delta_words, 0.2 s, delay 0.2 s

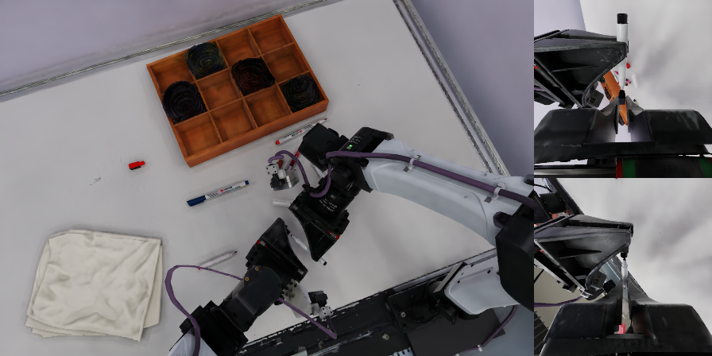R 90 671 48, -45 71 -55, 45 71 54, 8. L 24 672 90, 54 52 66, -34 85 -40, 12. Camera 755, 0 96 27, 100 0 0

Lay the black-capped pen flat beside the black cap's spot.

R near 1 tipaway 0 close 8 L right 3 near 2 cw 1 close 12
